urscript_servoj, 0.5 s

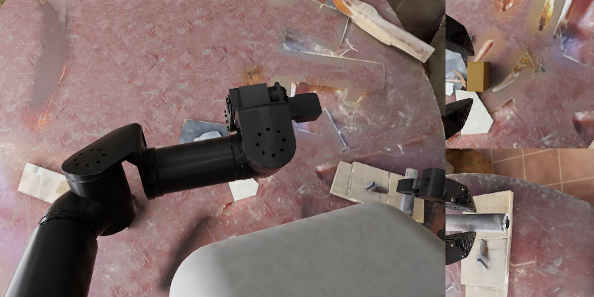R joints -56 -91 84 -124 45 -26 55, 289 -370 62, 14 -4 -99, 29 96 0, 29. L joints -56 8 -84 -88 -45 89 -97, 401 -5 49, -1 0 -100, -99 -14 1, 64. Camera 139 49 854, 31 0 -95, -1 -100 0
servoj([-0.9834, -1.5833, 1.4653, -2.1678, 0.7784, -0.4558, 0.9627]) # right
rq_move(176) # right
servoj([-0.9727, 0.1314, -1.4628, -1.5387, -0.7844, 1.5527, -1.6865]) # left
rq_move(78) # left

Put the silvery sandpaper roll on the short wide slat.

servoj([-0.9640, -1.5602, 1.4851, -2.1428, 0.8073, -0.4359, 0.9420]) # right
rq_move(255) # right
servoj([-0.9787, 0.1332, -1.4694, -1.5440, -0.7761, 1.5567, -1.6781]) # left
rq_move(76) # left
